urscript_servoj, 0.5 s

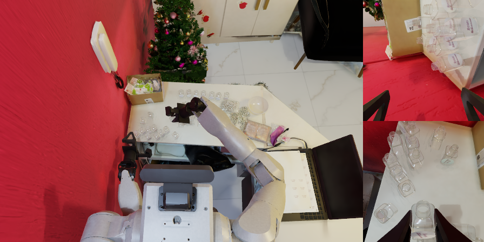R joints -37 -27 52 90 6 -29 66, 564 56 109, -1 60 -80, 99 14 10, 27. L joints -29 -10 10 -125 -94 -12 27, 444 260 100, 92 4 -39, -39 -1 -92, 90. Camera 20 -21 1372, 39 3 -92, 4 -100 -1
servoj([-0.6478, -0.4742, 0.9025, 1.5645, 0.1110, -0.5056, 1.1543]) # right
rq_move(177) # right
servoj([-0.5090, -0.1820, 0.1691, -2.1750, -1.6385, -0.2072, 0.4644]) # left
rq_move(1) # left

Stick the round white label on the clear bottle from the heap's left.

servoj([-0.5125, -0.2943, 0.7250, 1.3019, -0.1244, -0.2048, 1.0269]) # right
rq_move(185) # right
rq_move(2) # left
